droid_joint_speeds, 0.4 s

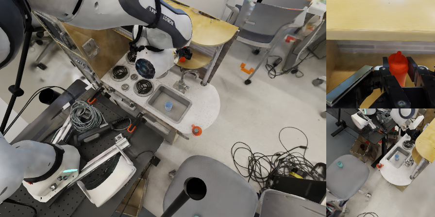R joints -7 27 -3 -113 142 156 29, 717 -112 330, 87 9 -48, 10 -100 0, 32. Camera 224 -361 888, 30 23 -92, 60 -80 0

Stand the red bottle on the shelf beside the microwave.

[0.00, 0.00, 0.00, 0.00, 0.01, 0.00, -0.01, 0.93]
